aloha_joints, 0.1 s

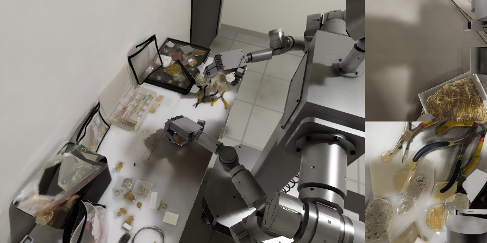R joints -111 55 -130 149 148 38 25, 362 -267 125, 6 -1 -100, -100 0 -6, 89, tips -59 -44 148, -87 -146 147, -62 -165 144, -6 -90 63. L joints -90 -96 -48 81 -99 22 -54, 450 80 27, 1 19 -98, 100 4 2, 37, tips -56 85 126, -67 142 127, -33 140 122, -11 105 33. Camera 212 605 954, 23 -54 -81, -92 -39 0
[-1.565, -1.680, -0.836, 1.407, -1.721, 0.386, -0.941, 0.28, -0.056, 0.085, 0.126, -0.067, 0.142, 0.127, -0.033, 0.140, 0.122, -0.011, 0.105, 0.033, -1.944, 0.959, -2.269, 2.599, 2.576, 0.663, 0.437, 0.72, -0.059, -0.044, 0.148, -0.087, -0.146, 0.147, -0.062, -0.165, 0.144, -0.006, -0.090, 0.063]

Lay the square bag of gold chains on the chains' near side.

[-1.558, -1.680, -0.809, 1.368, -1.611, 0.412, -1.052, 0.27, -0.056, 0.085, 0.126, -0.067, 0.141, 0.127, -0.033, 0.140, 0.122, -0.011, 0.105, 0.033, -1.958, 0.970, -2.282, 2.599, 2.546, 0.664, 0.438, 0.73, -0.059, -0.045, 0.148, -0.086, -0.145, 0.147, -0.062, -0.164, 0.144, -0.006, -0.090, 0.064]
